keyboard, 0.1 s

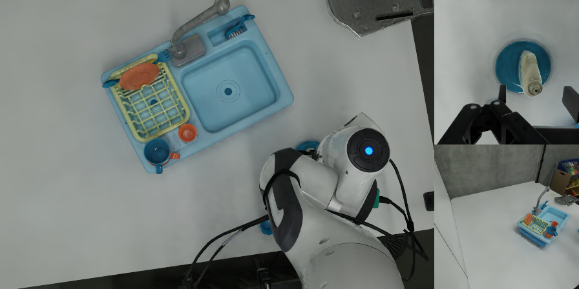R 230 1040 42, 0 100 0, -100 0 1, 67. Camera 1154, 0 100 7, 100 0 0

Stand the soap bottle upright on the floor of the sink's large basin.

> f5 s1
